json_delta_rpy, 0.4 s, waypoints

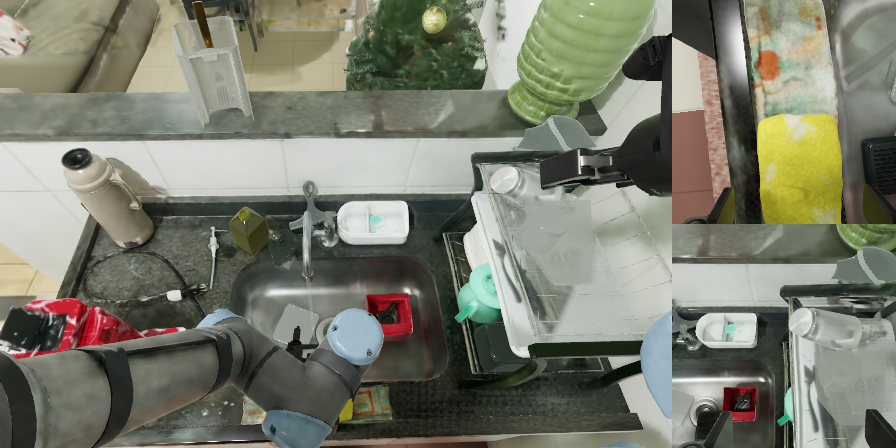R 373 -339 547, 49 -2 -87, -1 -100 2, 88. L 213 -25 81, -9 14 -99, 99 -11 -10, 87. Camera 83 -30 901, 55 -2 -84, -3 -100 1

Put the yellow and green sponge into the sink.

{"right": {"position": {"x": 0.0, "y": 0.0, "z": 0.2}, "rotation": {"roll": -0.1, "pitch": 0.0, "yaw": 0.0}}, "left": {"position": {"x": -0.7, "y": 0.8, "z": -59.7}, "grip": 1.00}}
